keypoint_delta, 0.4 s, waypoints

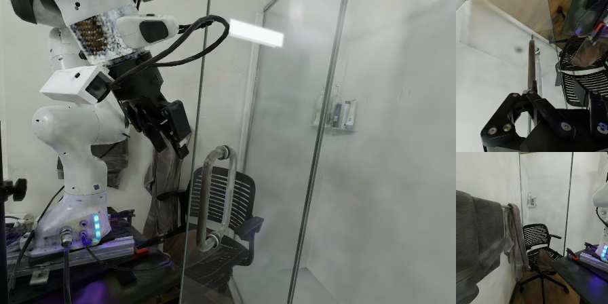R -97 68 404, 35 82 45, -78 -1 63, 61. Camera 545, 2 15 99, 99 -11 0

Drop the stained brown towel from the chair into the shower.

R435459582482521456485521474
